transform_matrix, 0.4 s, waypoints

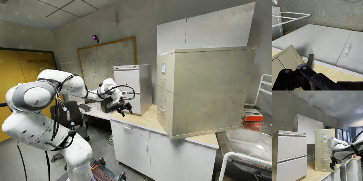R 420 -51 254, 17 -40 -90, -7 90 -42, 83. Camera -180 -542 670, 81 54 -24, 54 -84 -6
matrix: -0.983 -0.075 0.169 0.420 -0.138 0.904 -0.404 -0.051 -0.123 -0.421 -0.899 0.254; gripper: 0.083

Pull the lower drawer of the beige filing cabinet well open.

matrix: -0.907 -0.117 0.405 0.545 -0.391 0.588 -0.708 -0.094 -0.155 -0.801 -0.579 0.237
